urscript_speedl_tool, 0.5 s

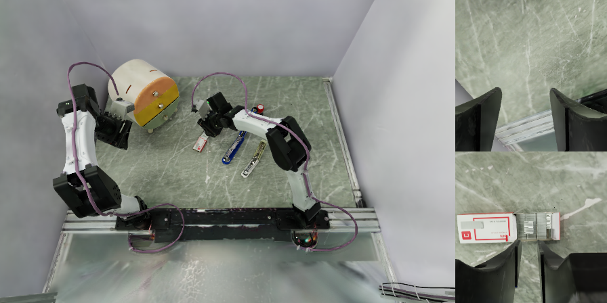R -77 885 560, -60 75 28, 42 0 91, 19. L -387 757 428, 15 94 29, 91 -2 -41, 52. Camera 936, 1 89 46, 100 -1 0

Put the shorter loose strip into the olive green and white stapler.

speedl(in_tool([-0.001, 0.000, 0.001, 0.00, 0.01, -0.01]), a=5) # right
rq_move(201) # right
speedl(in_tool([0.000, 0.000, 0.000, 0.00, 0.00, 0.00]), a=5) # left
rq_move(100) # left
